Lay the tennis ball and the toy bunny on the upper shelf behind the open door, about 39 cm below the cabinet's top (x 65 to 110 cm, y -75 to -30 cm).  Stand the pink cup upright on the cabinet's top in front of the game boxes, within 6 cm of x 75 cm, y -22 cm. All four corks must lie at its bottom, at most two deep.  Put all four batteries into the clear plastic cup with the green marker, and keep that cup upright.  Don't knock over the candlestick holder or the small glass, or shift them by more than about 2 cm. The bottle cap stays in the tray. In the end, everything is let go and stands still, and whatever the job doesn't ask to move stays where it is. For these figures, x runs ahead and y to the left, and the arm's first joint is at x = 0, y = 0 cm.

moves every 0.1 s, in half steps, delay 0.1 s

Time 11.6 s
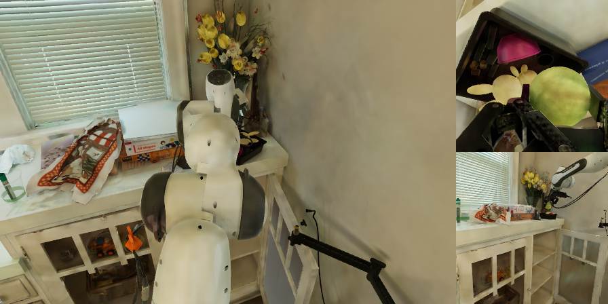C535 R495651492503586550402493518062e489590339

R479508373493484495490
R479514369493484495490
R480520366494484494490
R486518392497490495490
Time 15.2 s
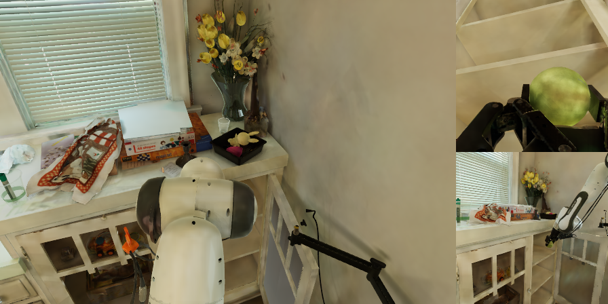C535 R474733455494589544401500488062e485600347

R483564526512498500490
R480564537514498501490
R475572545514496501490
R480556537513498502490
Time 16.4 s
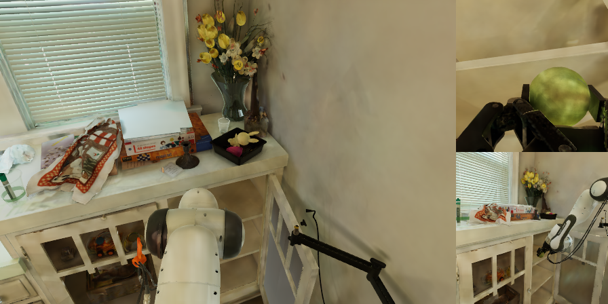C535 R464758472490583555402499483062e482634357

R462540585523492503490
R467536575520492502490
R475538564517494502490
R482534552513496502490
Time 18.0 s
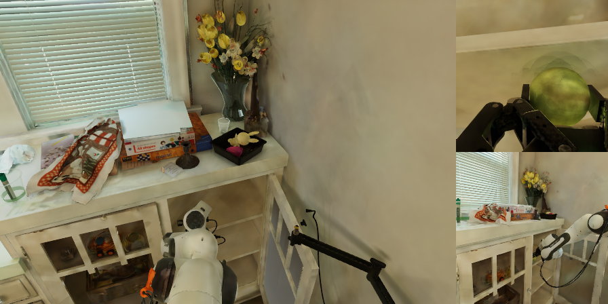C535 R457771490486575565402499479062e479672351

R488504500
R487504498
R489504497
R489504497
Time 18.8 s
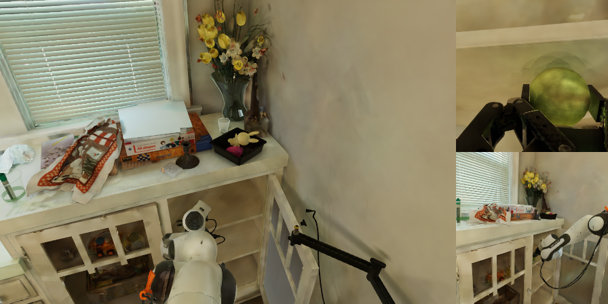C535 R456771490486574565403501478062e479674351

R495504496
R495504496
R496502498
R496504498498500501518
R496504498498500501518
R498502497498500501518
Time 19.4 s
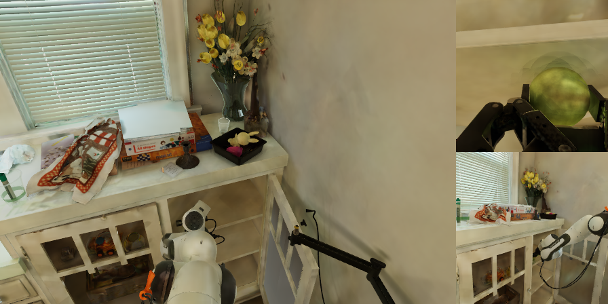C535 R456772490485575565403500478068e478674350

R502498499500500500511
R510492506
R512486509
R512486509
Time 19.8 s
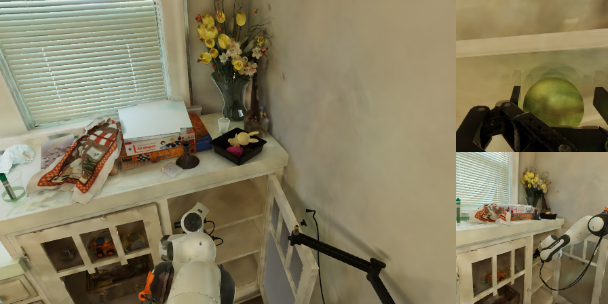C535 R454773489485575564403500477080e478674350

R511488507
R507492505
R503494501
R499498498
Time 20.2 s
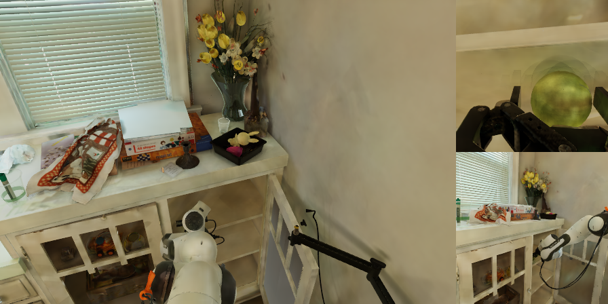C535 R456771490485575565403500478080e478674350

hold
R499498487
R503496477
R509490467
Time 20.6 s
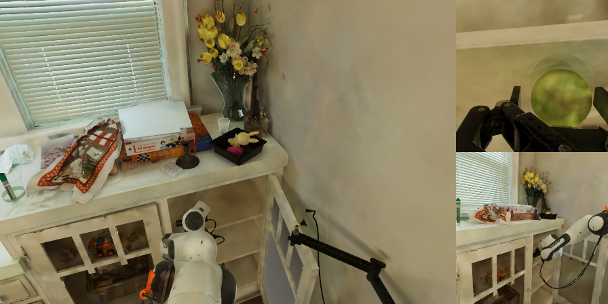C535 R456771489485574566403501477080e479671351

R513486458496502500500
R516482449493502500500
R518478443491502501500
R520474435491504501500
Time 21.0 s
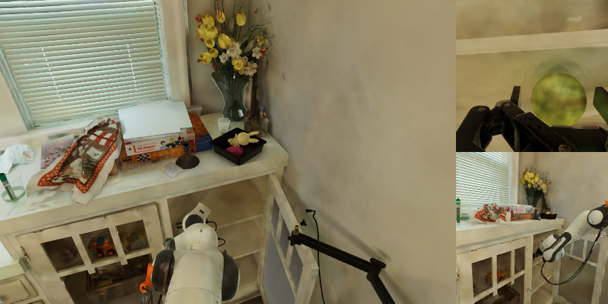C535 R457770485486574565403501477080e481662355

R519472429491504501500
R522466418489504502500
R525462411488504500500
R534446399486506499500
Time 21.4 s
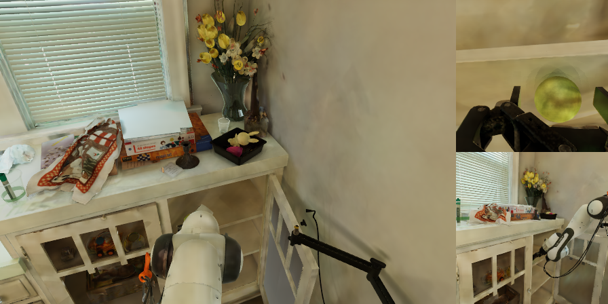C535 R460766477486576564403501478080e482648357

R545432390483508498500
R559412387477512497500
R569398383473514497500
R568378391473516497500
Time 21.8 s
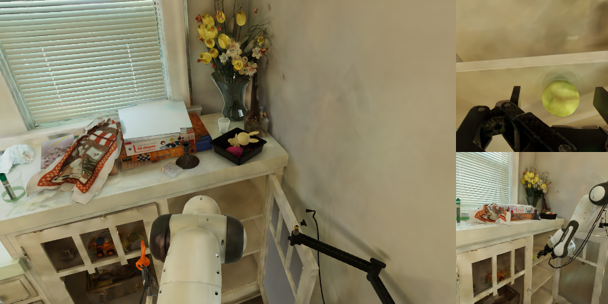C535 R468757465489580559402501481080e484629356

R567370396471516498500
R559362410474518499495
R551356424477518500495
R539352440480520502500
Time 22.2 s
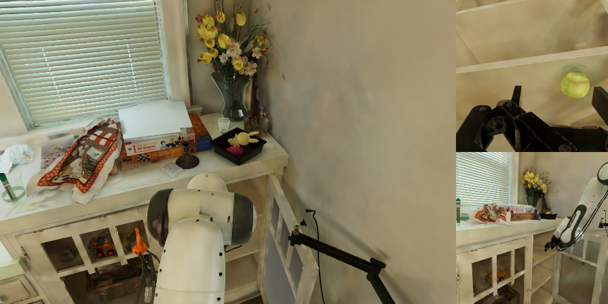C535 R479738456495585552401501488075e487606349

R529350455483520503500
R521350469486520504500
R517350481489518504500
R515350489491518505500
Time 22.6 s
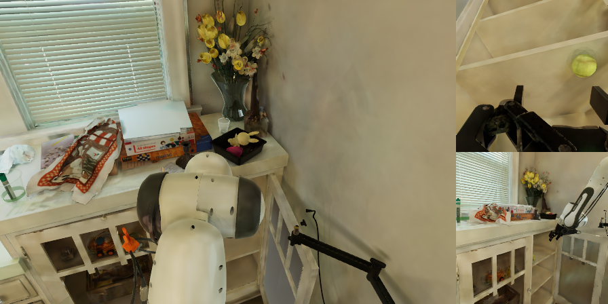C535 R486716453500588548400501498075e488589339

R516352495491518505500
R515352498491518505500
R514354501491518505500
R511352507494520506500
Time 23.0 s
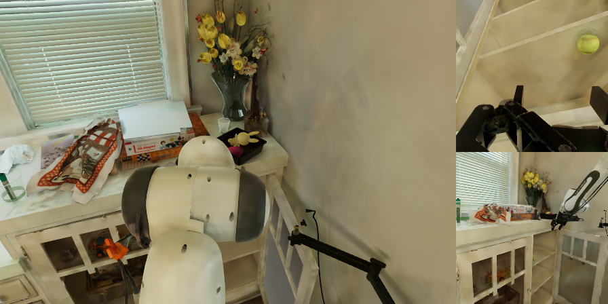C535 R490693454504589545400501507075e487578328

R511352515494520506500
R513354527495522507500
R517358541495524507500
R522372566495528507500
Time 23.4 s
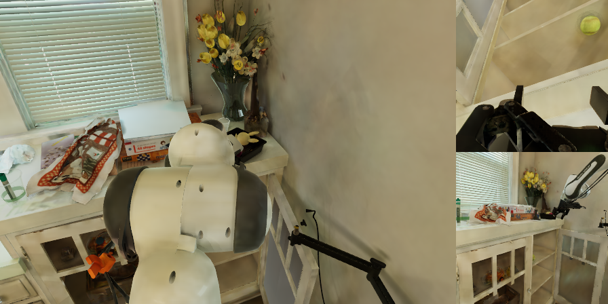C535 R494671456507590543401500517075e487572320

R524384588495532507500
R518414603495532507500
R513440613497530506500
R506470610498524504500
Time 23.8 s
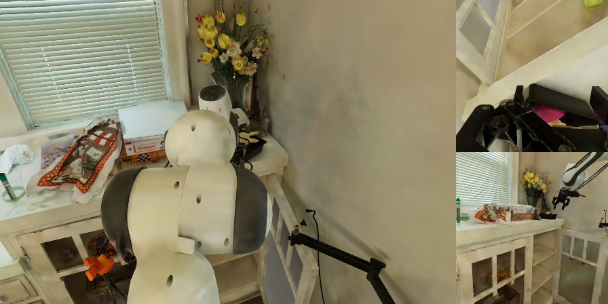C535 R500653464511591541406497533075e487573321

R505490608498522504500
R504498602497520502500
R503498593497518502500
R498498580498514501500
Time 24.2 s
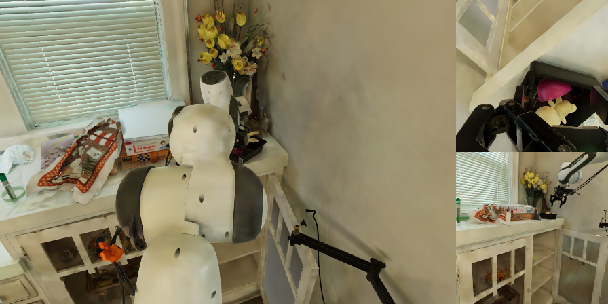C535 R502651475514591538410496543075e487580330

R495498570498512501500
R494498561500510500500
R492498553500508500500
R492500549500506500500
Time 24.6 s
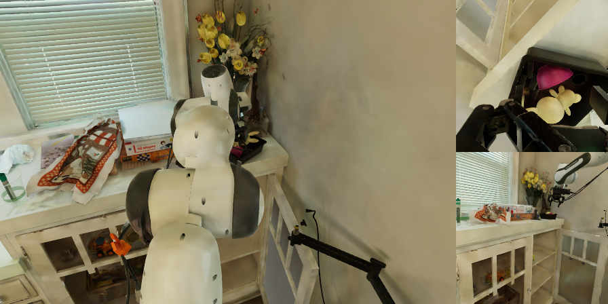C535 R504650481516591538412496548075e487586336

R490502543498506501500
R492502542498506501500
R491502540498506501500
R488502535
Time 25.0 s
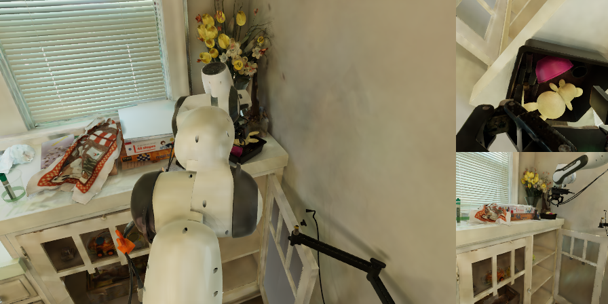C535 R505650485517591537414496550075e487590340

R487504529
R484504523
R483504519
R484502516
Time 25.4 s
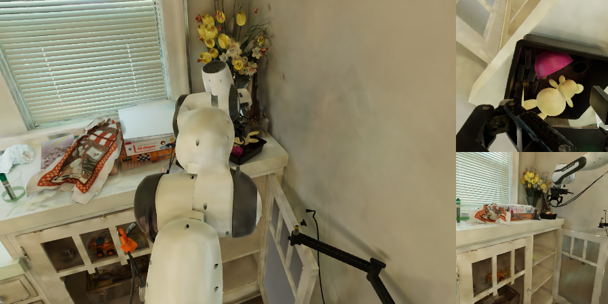C535 R505650487517591537414496551075e487593342

R485504514
R486500515
R490494515
R495490512
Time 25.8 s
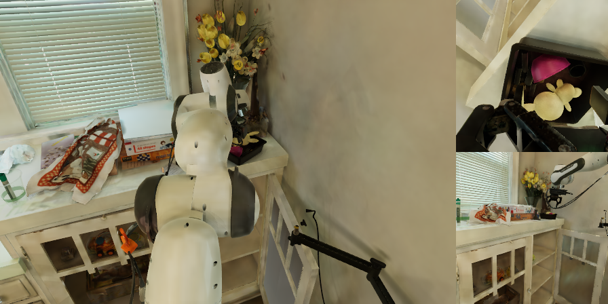C535 R503652488518592536414497551075e486595343

R501488506
R501492502
R501496497
hold
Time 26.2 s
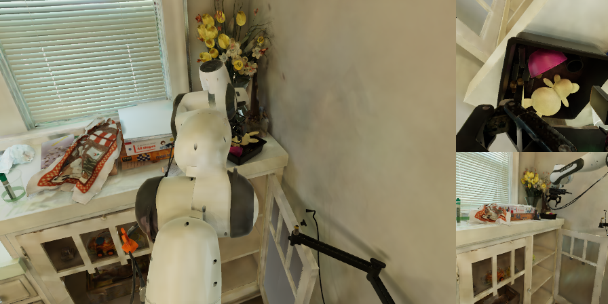C535 R503650489518591537414496551075e486596344

R498502497
R498502497
R500502496
R500502496
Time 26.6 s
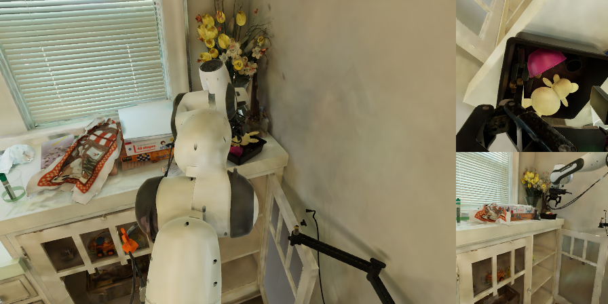C535 R503651489517591536414496551075e486596344

R500502496
R501502497
R501502497
R501502497
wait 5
R503522505
R506546510501496502500
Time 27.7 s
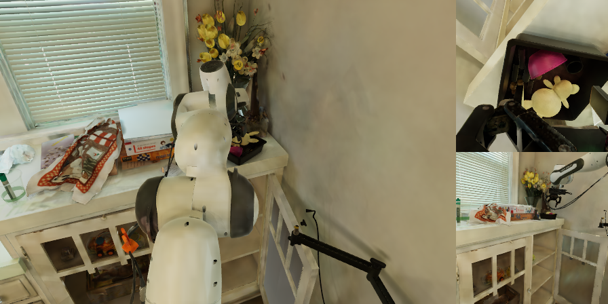C535 R503651488517592536414496552075e486596345

R509572520502494503500
R513586530505494504500
R511586535506494503500
R507576535506494503500
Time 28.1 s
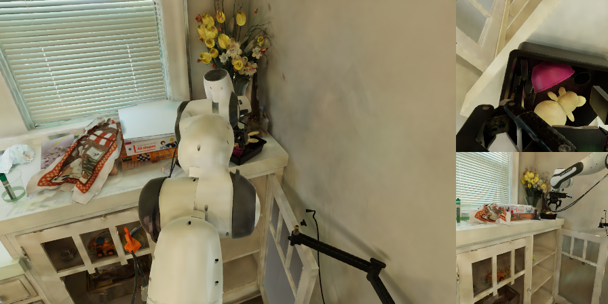C535 R505662489516592535414495550075e487598346

R502558536505496501500
R500544532505496501500
R499530533505496501500
R499522533505496501500
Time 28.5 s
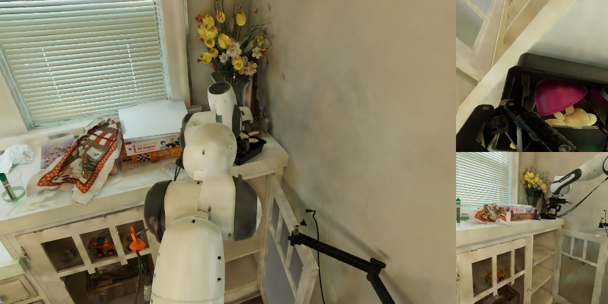C535 R506670491515592535413495550075e488602348

R500518535505498501500
R500518535505498501500
R501520534505498501500
R500520532505498501500
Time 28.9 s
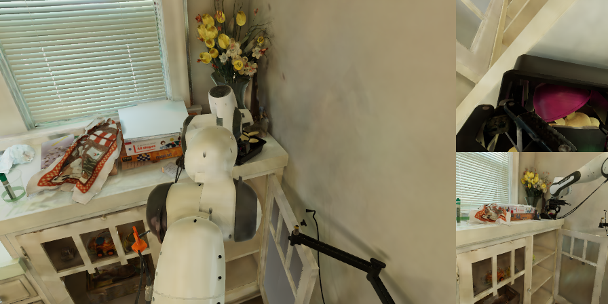C535 R506673492515592535413495550075e488605349

R499518531505498501500
R498512529505498501500
R497506527507498500500
R499502526507498500500
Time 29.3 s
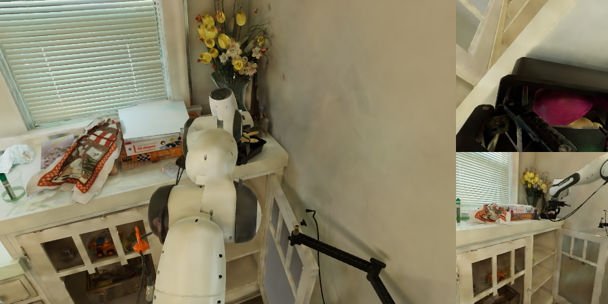C535 R507675493515592535413495550075e488607350

R498500524507498500500
R498500524505498501500
R497500523
R498502520
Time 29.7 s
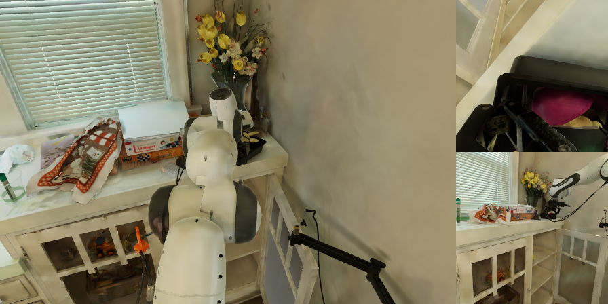C535 R506675494514592537413494549075e489608351

R499502514
R501502509
R500500504
hold
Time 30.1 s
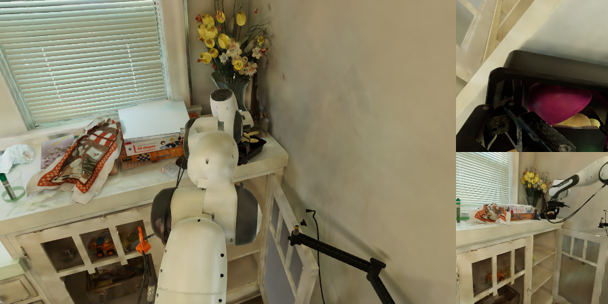C535 R507675496514592538413493549075e489610351

hold
hold
hold
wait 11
R500500496499500498460
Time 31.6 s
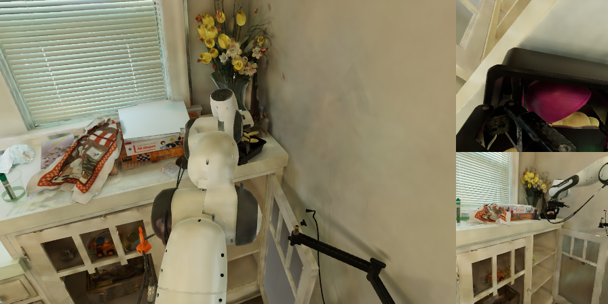C535 R506675496514591538413493549075e489610352

R500500496499500498460
R501498497499500498460
R501500497499500498460
R501500497499500498460
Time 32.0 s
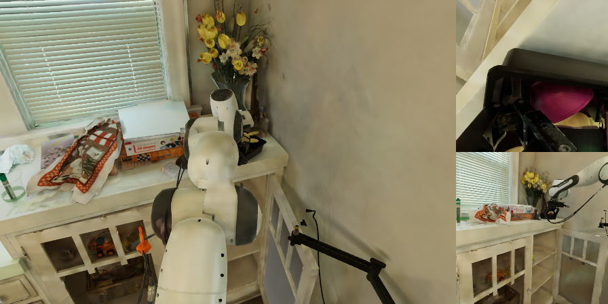C535 R506675496514591538413493549060e489610352

R501500497499500498460
R501500497499500498460
hold
hold
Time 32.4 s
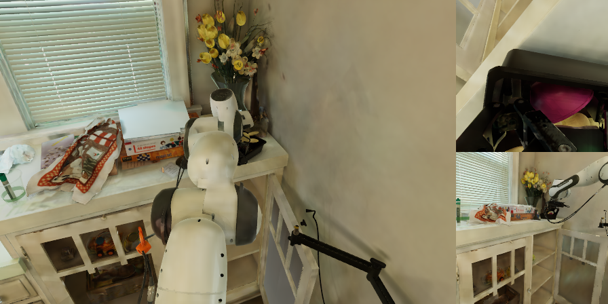C535 R506675496514592538413493548060e489609351

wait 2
R505488493
R508478486
R509456483
R507438484
R503414477
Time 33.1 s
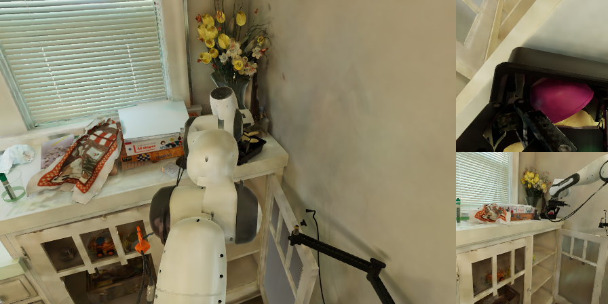C535 R507671495514591538413493549060e489606350

R498398469
R494386457
R488380447
R488416456
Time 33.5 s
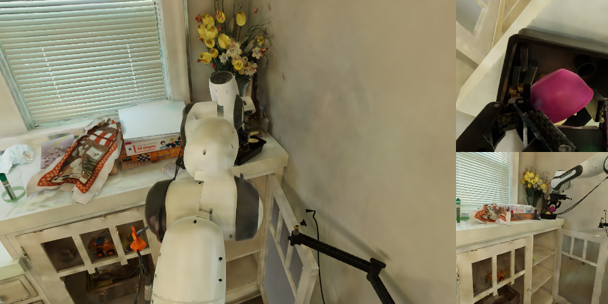C535 R507655491515591539413494549060e488599346

R488454468
R492490482
R496508493
R497512499
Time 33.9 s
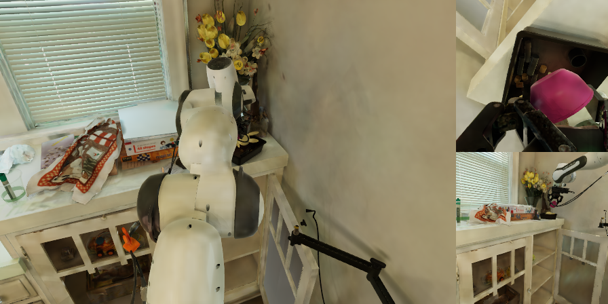C535 R506648487515591538413494549060e488593342

R497506502
R496500505
R497496506
R497496506
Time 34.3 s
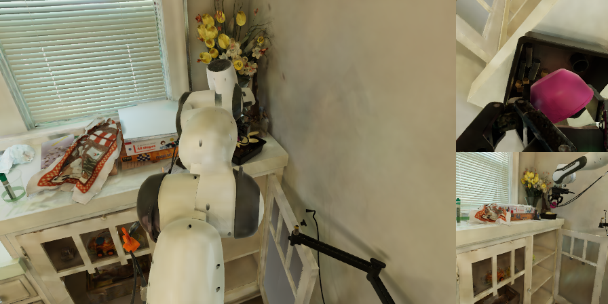C535 R506649486515592537413494549060e488592342

R499496505
R501496506
R501496506
R503496505
R503498505
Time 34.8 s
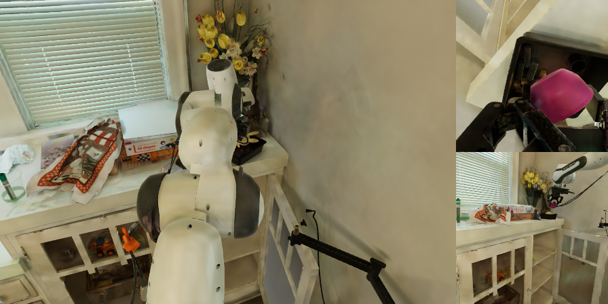C535 R506649487514592537413494549060e488592342

R500500504
R500500504
R500502504
R500502504
R500504504
R499504503
R499504503
hold
